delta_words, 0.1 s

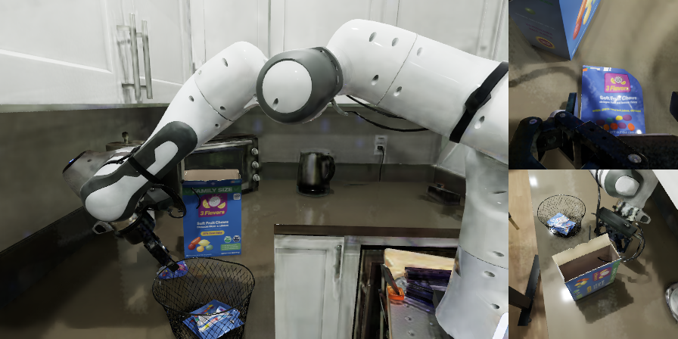R -219 414 690, 48 83 27, 53 -3 -85, 88. Camera 447, 0 23 97, 100 0 0

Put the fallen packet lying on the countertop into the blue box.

R left 1 down 19 away 7 tipaway 1 tipleft 1 close 1
